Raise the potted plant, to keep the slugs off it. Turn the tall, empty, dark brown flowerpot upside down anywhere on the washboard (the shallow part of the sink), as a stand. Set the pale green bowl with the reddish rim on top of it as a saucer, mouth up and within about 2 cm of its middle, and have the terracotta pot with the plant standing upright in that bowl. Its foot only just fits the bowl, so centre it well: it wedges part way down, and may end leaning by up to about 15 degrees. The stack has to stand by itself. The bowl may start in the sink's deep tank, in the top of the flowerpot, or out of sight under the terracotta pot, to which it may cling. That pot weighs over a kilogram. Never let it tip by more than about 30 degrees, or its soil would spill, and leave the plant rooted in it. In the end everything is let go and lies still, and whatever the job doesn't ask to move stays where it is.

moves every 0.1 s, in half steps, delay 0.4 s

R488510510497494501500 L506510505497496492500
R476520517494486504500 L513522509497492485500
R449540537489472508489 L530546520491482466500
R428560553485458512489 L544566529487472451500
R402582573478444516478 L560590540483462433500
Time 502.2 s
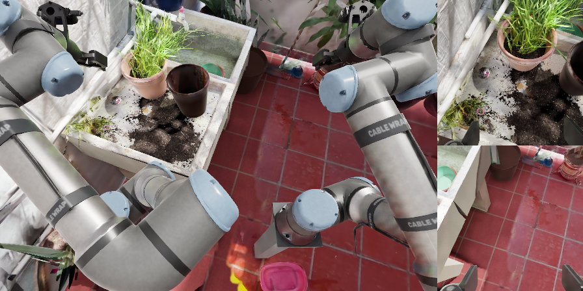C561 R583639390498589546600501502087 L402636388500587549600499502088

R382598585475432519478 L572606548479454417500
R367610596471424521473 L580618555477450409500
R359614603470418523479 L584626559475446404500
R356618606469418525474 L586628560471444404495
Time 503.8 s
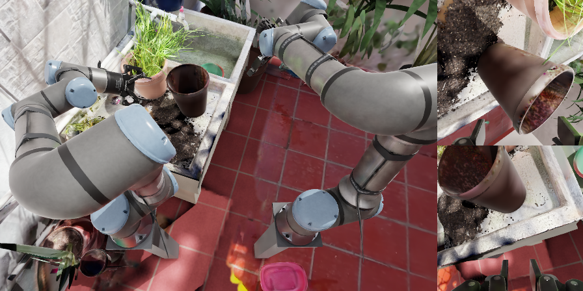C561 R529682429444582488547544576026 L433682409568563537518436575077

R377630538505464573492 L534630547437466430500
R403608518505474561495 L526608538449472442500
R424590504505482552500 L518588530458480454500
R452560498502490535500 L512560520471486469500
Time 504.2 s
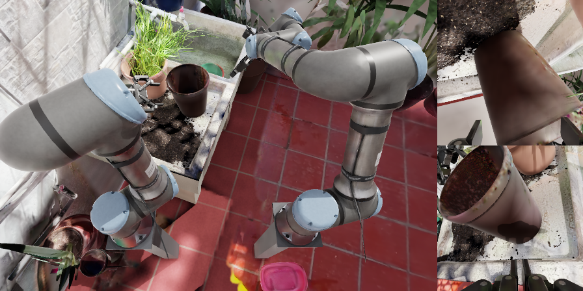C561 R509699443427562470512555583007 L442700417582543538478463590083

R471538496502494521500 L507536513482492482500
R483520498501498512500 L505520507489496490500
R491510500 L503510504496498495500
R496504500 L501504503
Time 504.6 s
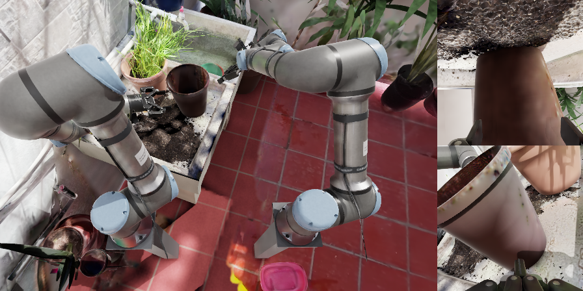C561 R497712446418542461487553584000 L445713422586531540461492592083

hold
hold
hold
hold
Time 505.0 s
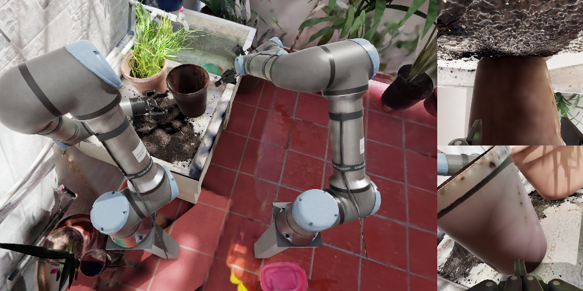C561 R494716446416536460483552584000 L446717423587528540458500591083

hold
R489496490 L512496504
R476492481 L522492505
R462486469 L535490507
R450480461 L544488507
R449480463 L542488506
R455480466 L540488505
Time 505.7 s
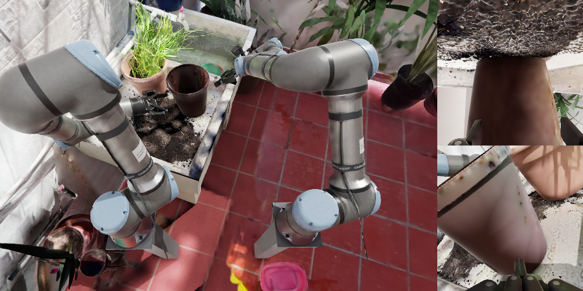C561 R493716445415536460482551584000 L446717424587528541458500591083

R467484476 L529490504
R479488485 L520494501
R488492492 L512498499
R496494495 L507500499
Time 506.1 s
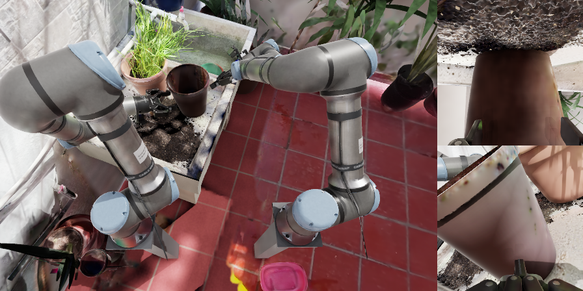C561 R489715442416536460482552584000 L450716425587528541458500591083

R498494499
R498496499
R500496500
R500496500
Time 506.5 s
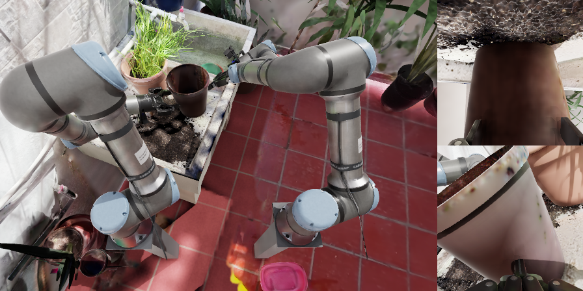C561 R485714439416536460482552584000 L453714425587528541458500591083

R498496499 L501500498
R497496501 L502500501
R497490501 L502496501
R497486501 L502490501
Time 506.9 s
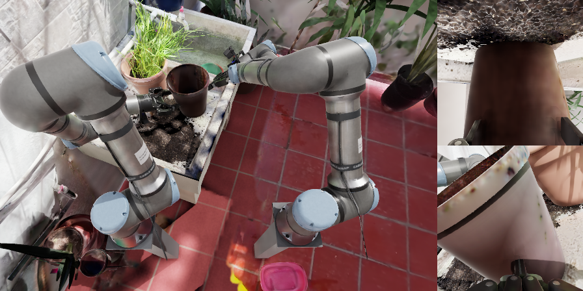C561 R485714439415536460483552584000 L453714425587528541458500591083

R498472499 L502476501501500498500
R498460499 L501462498503500495500
R498450499 L501448498504500493500
R497442496 L502438496505500491500
R497438496 L502432496505500489500
R497436496 L502430496505500489500
R497442496 L500436496506500488500
R497448496 L500442496506500488500
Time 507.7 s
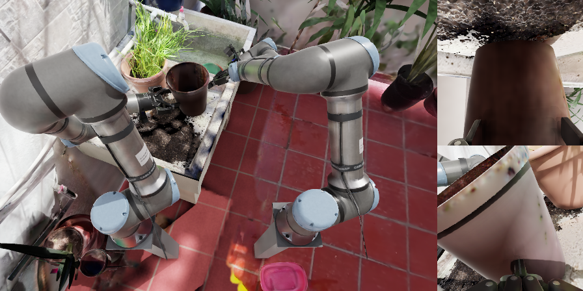C561 R485710438416536460483552584000 L453711425588526541458500591083

R496462494 L500456496506500488500
R496474494 L500468496505500489500
R498484495 L500478496505500489500
R498492495 L502486496505500489500
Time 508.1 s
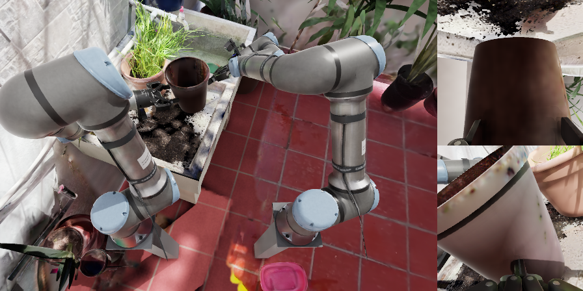C561 R485703438415536460483552584000 L454703425589521541458500591083

R498496495 L502490496505500489500
R497498496 L501492498505500489500
R497498496 L501494498505500489500
L500494500505500491500
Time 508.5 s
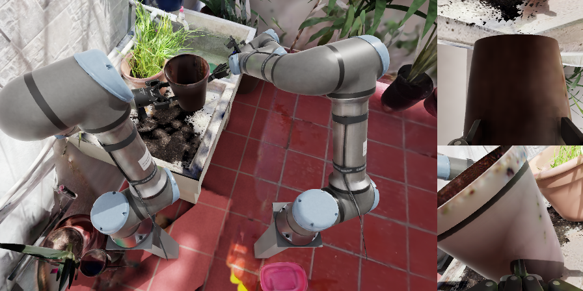C561 R485700438415536461483551584000 L454699424590516541458500591083

L500496500503500495500
R496498498
hold
R496498498
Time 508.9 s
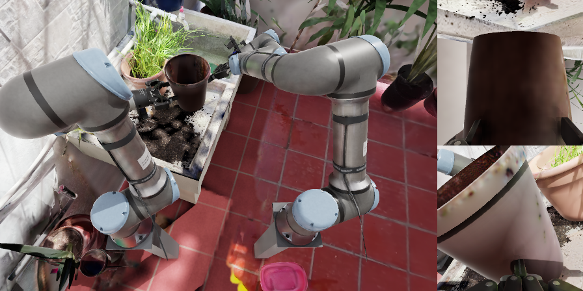C561 R485700437415536460483551584000 L454698424590512542458500591083

R496498498
hold
R496498498
R496498498
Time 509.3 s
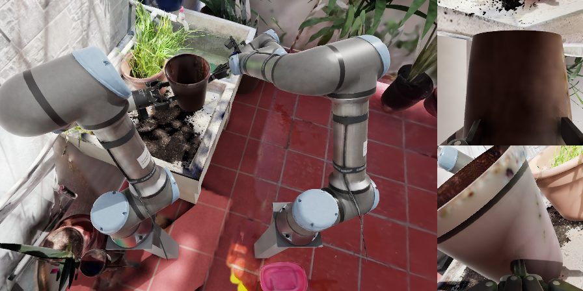C561 R485700437415536461483551584000 L454698424590509542458500591083

R499498497495502497500 L501500498495498497500
R499498497489504495500 L504500497489498495500
R505498496472512488500 L507500495472496485500
R508496493458518481500 L510498494455494479500
R512496490434528471500 L514498491430492466500
R513496489415536461500 L516498490409490458500
R512496490394544452500 L515498492388490447500
R509496491378550444500 L513498493371488440500
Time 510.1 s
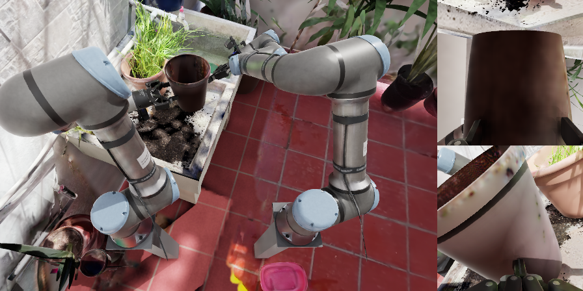C561 R486701437415536461486556582000 L454698424590509542458506590083

R504496493369554440500 L510498494362488436500
R500496496364558437500 L507498495355486432500
R499496497362558436500 L506498496353486431500
R500500500500500500500 L500500500500500500500
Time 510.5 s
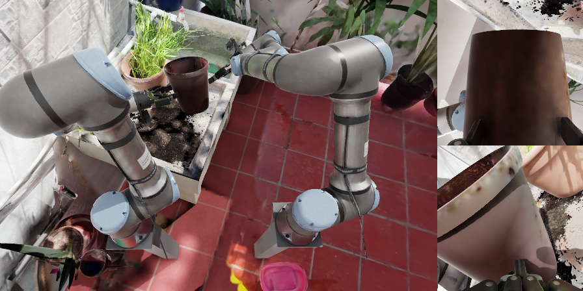C561 R487700436415536461506580560000 L456698423590509542458543580083

R500500500500500500500 L500500500500500500500
hold
R500500500505498503500 L500500500505500503500
hold
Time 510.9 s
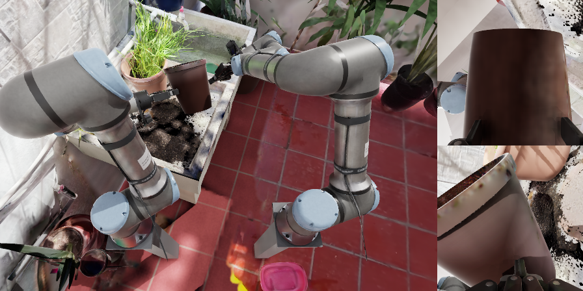C561 R488700435415536460522591535000 L456698423590509542464569563083

hold
hold
hold
hold
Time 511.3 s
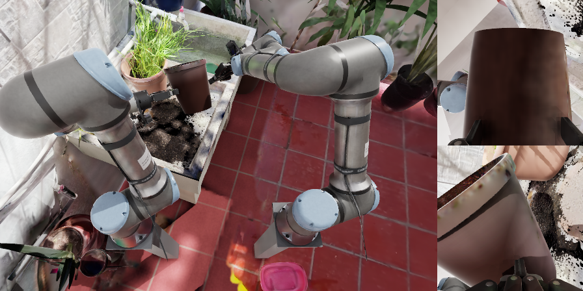C561 R488701435415536460522591535000 L456698423590509542464569563083

R500498500495502497500 L501500498495500497500
R498498499489506495500 L501500498488500494500
R498498499472512488500 L501500498471498487500
R498498499458518481500 L500500500455496479500
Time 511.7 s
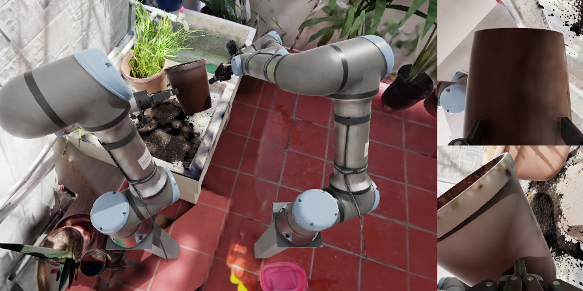C561 R488701435415536460521591536000 L456698423590509542464568564083

R498498499436528472500 L500500500431494469500
R496498500418534462500 L500500500413492460500
R496498500404540455500 L501500498399490452500
R497498501397544451500 L501500498388490447500
R497498501393546450500 L501500498384490445500
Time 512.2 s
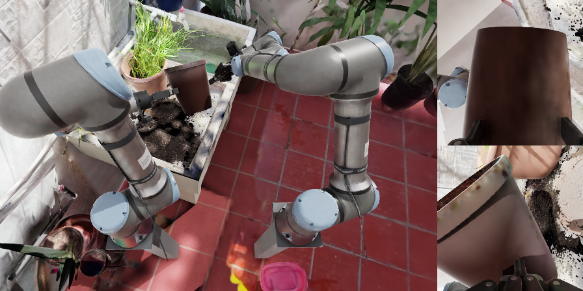C561 R488701435415536460527593526000 L456698423590509542467576556083

R497498501391546449500 L501500498382488446500
R497498501400542453500 L502498501393490450500
R500500500500500500500 L500500500500500500500
R500500500500500500500 L500500500500500500500
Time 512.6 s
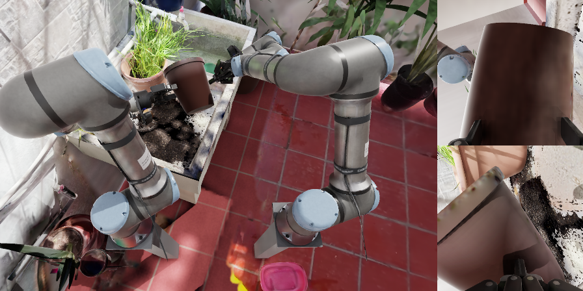C561 R488701435415536461544589486000 L456698423590509542481596520083

R502500501509496505500 L498500499509500505500
R504500502509496505500 L496502498509500505500
R505500503 L495502497
R507500504 L495502497
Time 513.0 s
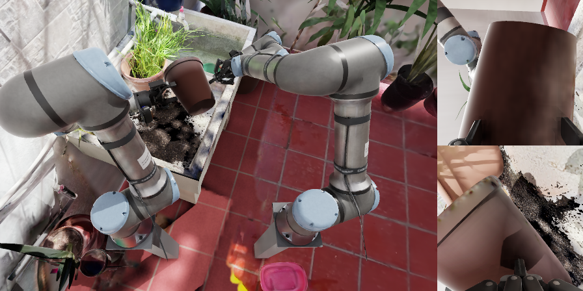C561 R488701435415536461550578463000 L456698423590508542492600497083

R507498504 L496500498
R504498505
R503498504
hold
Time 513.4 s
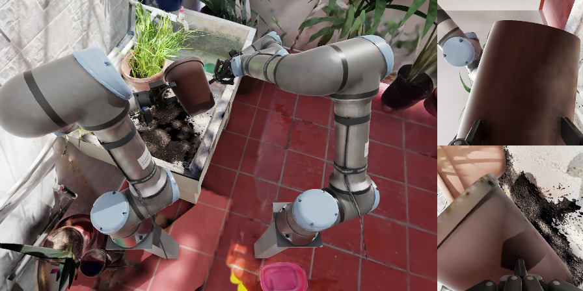C561 R488701435415536461550580467000 L456698423590509542491600500083

hold
hold
hold
hold
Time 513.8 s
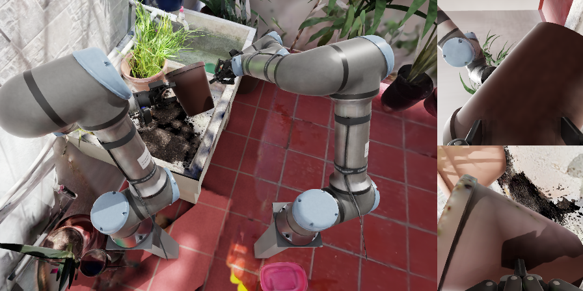C561 R488701435415536461549581467000 L455699422590509542490600501083

hold
hold
hold
hold
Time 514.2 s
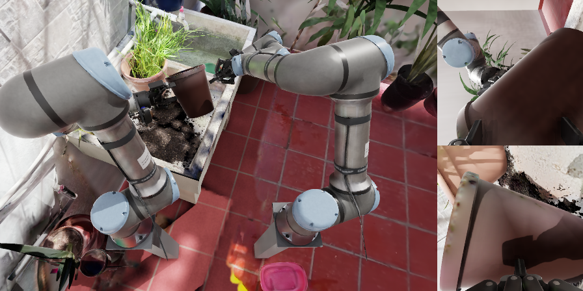C561 R488701436415536461549581467000 L455699422590509542490599501083

R498502499
hold
R496502498
R496502498
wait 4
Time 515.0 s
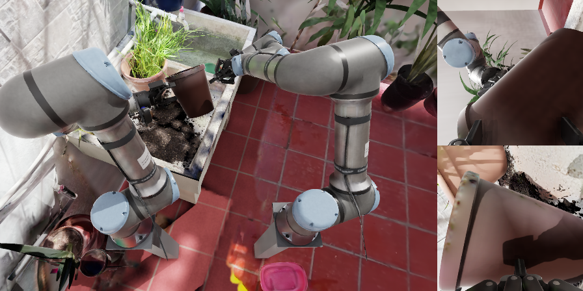C561 R488701436415536461549581467000 L455698422590509542490599501083

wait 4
R505502503 L492504494504502502500
R511506505 L483506489506504505500
R515516510509496505500 L476516481518508514500
R520524515517494506500 L471524474529512522500
R519536516531488514500 L484536474543518534500
R517546515542482519500 L498548477555524542500
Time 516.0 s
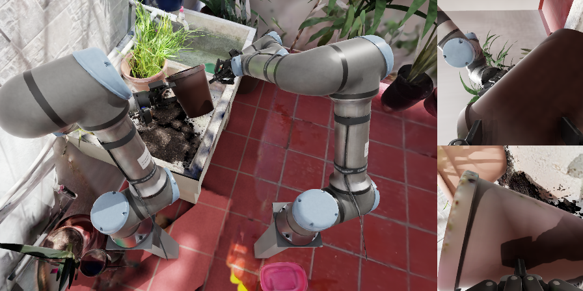C561 R488701435415536461549581467000 L455699422590509542490599501083

R513550514549480523500 L513556480565526549500
R511552513553478525500 L523564482567528553500
R510548512549480523500 L529562483567528550500
R508542511544482520500 L528560485563526548500
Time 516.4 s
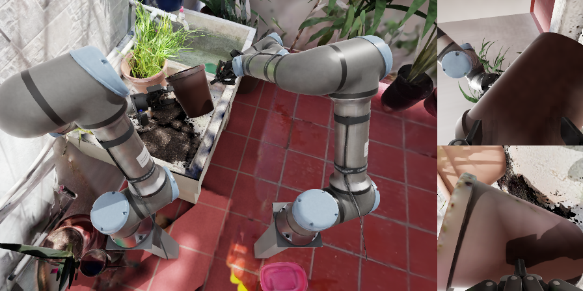C561 R490704436415536461548584474000 L453701420591512539482598512083

R502532505535486516500 L529548492551520537500
R496524503528490512500 L530536499539516529500
R492516498519494507500 L529524506524510519500
R488510494511496505500 L527514509514506512500
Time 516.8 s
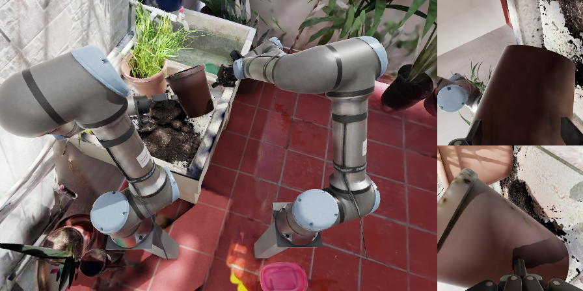C561 R491710438415536460541591495000 L455708417592521533466585540083

R489506495505498503500 L520508508508504506500
R493504496 L513504505
R496502498 L507502504
L504502502
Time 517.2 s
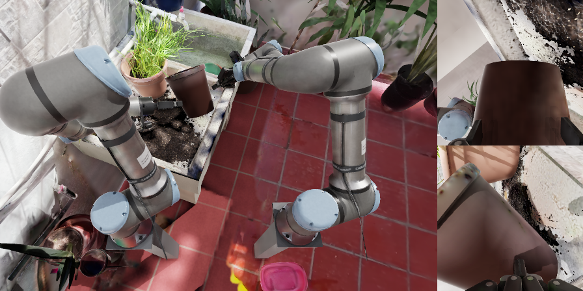C561 R491713438415536461535593509000 L458713417591528531459571557083

hold
hold
hold
hold
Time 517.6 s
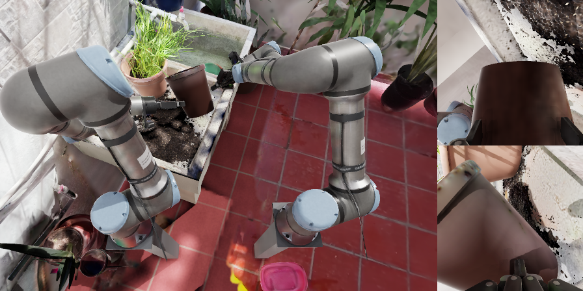C561 R490714438415536461534593510000 L460714418591529530458569559083

hold
R495500497
R491502495 L499500502
R488502494 L501500503
R486502493502498501500
R488502494 L500500504
R489502495
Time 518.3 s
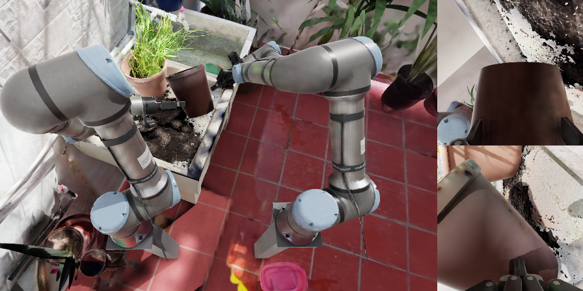C561 R490714438415536461534593510000 L460714418591529530458569560083

R493500496
R495500497
R497500496
R497500496
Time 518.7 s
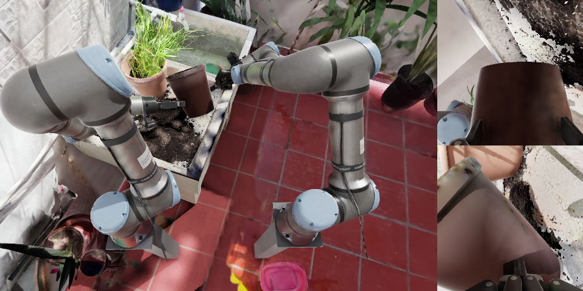C561 R488714437415536461534593511000 L460714418591529530458569559083

R497500496
R497500496
R496500498
R496500498
R496500498
R496500498 L500500500
R496496498 L500498500
R496492498 L500494500
R497482496 L502484501501498498500
R497472496 L502472501
R498460495 L502458501505496496500
R499450493 L502448501506494492500
R500444491 L504440502507492490500
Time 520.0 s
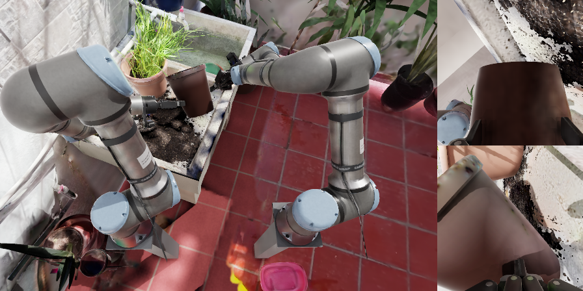C561 R488714436415536461534593511000 L460714419591529530458569559083

R501440489 L504436502508492488500
R504438488 L504434500509492487500
R505438487 L504434500509492487500
R500500500 L500500500500500500500
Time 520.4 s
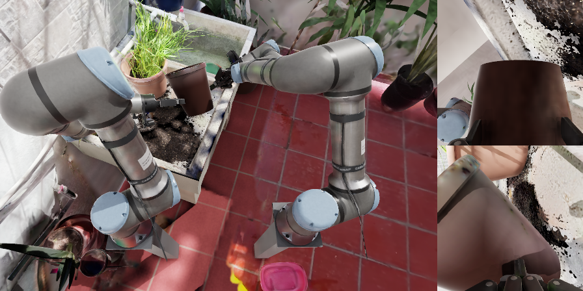C561 R488710436415536461534593511000 L460710419591527532459569560083

hold
R501510503 L498512499
R503510504 L496514498
R504506505 L495510497
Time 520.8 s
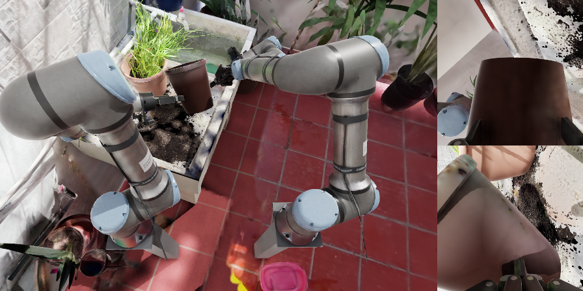C561 R488706435415536461534593511000 L460705419591524534460569560083

R504502505 L495506497
R503500504 L496504498
R503498504 L496502498
hold
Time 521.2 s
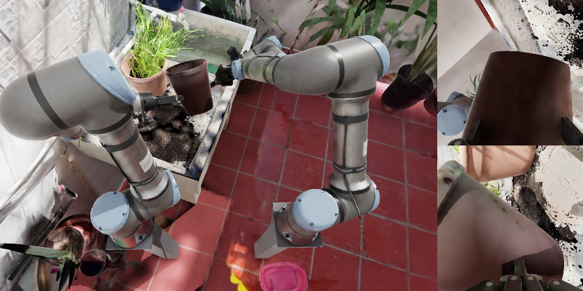C561 R489706435415536460534593511000 L460705419591524534459569560083

hold
hold
hold
hold
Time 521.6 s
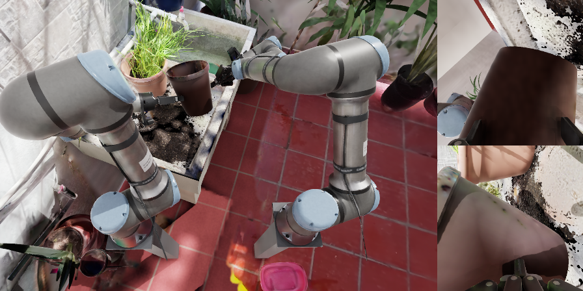C561 R489706436415536460534593511000 L460706419591524534459569560083

hold
hold
hold
R498500499 L500500500502500501500
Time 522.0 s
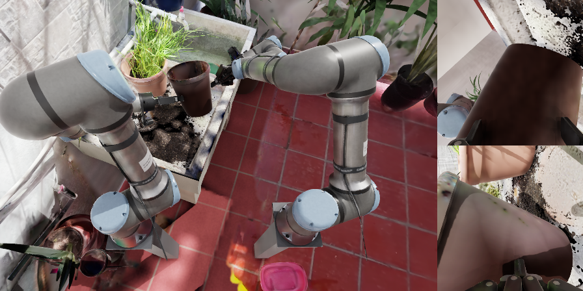C561 R489706436415536460534593511000 L460706419591524534459569560083

R496500498 L497500501505500503500
R492502498 L495502502511500505500
R489502499 L490502502518500509500
R486506497 L487508503525500513500
R483512498 L485512503528500515500
R482518500 L483518502532502516500
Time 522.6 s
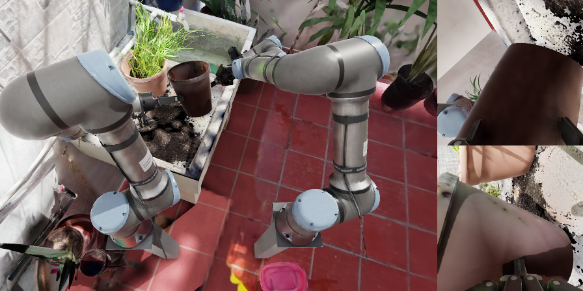C561 R489706436415536460534593511000 L459706419591524534459569560083

R480522499 L482522504534502517500
R482526500 L483526502532502516500
R482528500 L483528502532502516500
R485528499 L487530503525500513500
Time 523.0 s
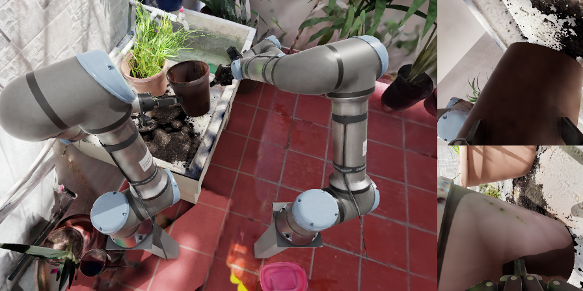C561 R488706436415536461534593512000 L458707419590525536456560566083

R487530498 L490530502520500510500
R492528498 L493528501512500506500
R495526497 L497524501507500504500
R495520497 L498520499
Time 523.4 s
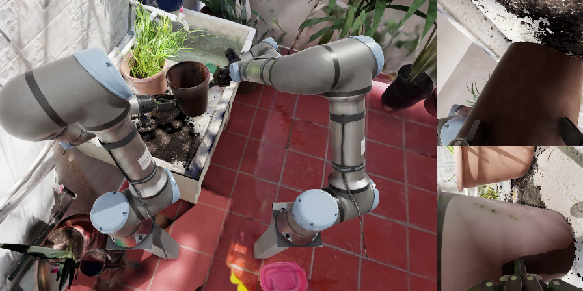C561 R486709436415536461534593512000 L456709420588527539453547574083

R497516496 L500516500
R497512496 L500510500
R497508496 L500508500
R497506496 L500504500
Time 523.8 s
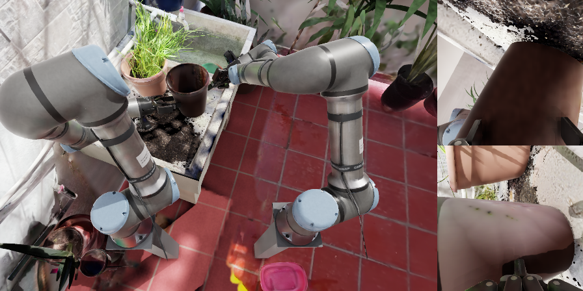C561 R485712436415536461534593512000 L455712420587527541451541577083

R497504496
R497504496
R497502496
R497502496
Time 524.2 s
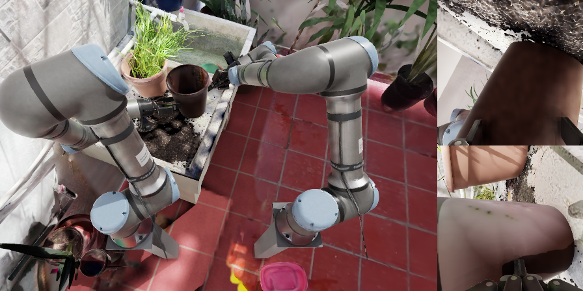C561 R485713436415536461534593512000 L455714420587527541451540577083

R497502496
R501502498 L499502497
R503502499 L497502496
R508500502 L492500494
R513498505 L488498494
R521476511496502491500 L480488490
R528454515491502482500 L474478489501498503500
R537412519483506462514 L463462485502496505500
R543378522478510446500 L454450481503494508500
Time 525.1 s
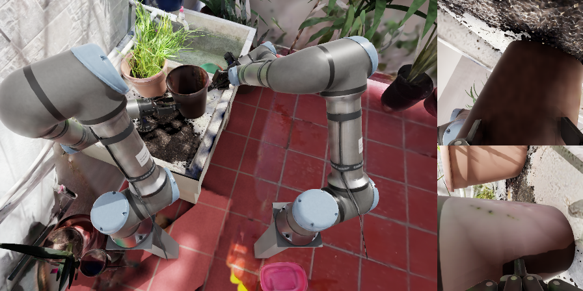C561 R485714436415535460534593511000 L454714420587527541451540577083

R531356518474524428518 L439436475503492511500
R518344514473534417518 L427426471503490515500
R495344509474546410525 L414420470503486520500
R478346504476554407517 L403418470503482524500
